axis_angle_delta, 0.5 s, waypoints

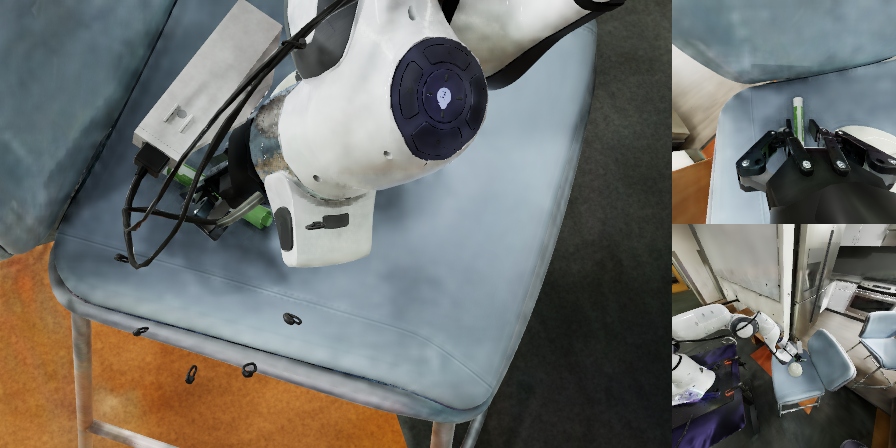R 722 -10 21, 53 -25 -81, -44 -90 -1, 37. Camera 580 433 823, 3 -45 -89, -100 -8 0

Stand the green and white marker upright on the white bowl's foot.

position: 0.7 -0.3 -0.4; rotation: -0.92 -0.13 0.37 0.5; gripper: 0.0
